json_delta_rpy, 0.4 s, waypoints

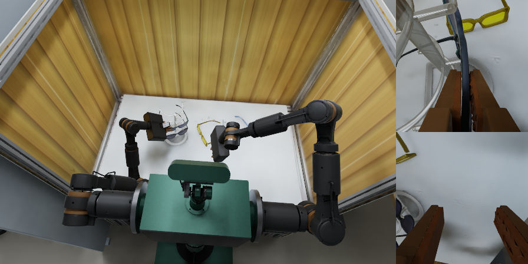R 326 -57 207, 9 21 -97, -98 -16 -12, 31. L 480 176 147, 37 -64 -67, -92 -32 -21, 5. Camera -179 0 1198, 53 2 -85, 7 -100 2

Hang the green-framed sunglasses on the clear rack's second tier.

{"right": {"position": {"x": 0.2, "y": 0.0, "z": -0.1}, "grip": 0.44}, "left": {"position": {"x": 8.5, "y": 4.3, "z": -11.7}, "rotation": {"roll": 2.6, "pitch": -4.5, "yaw": -0.6}, "grip": 0.02}}
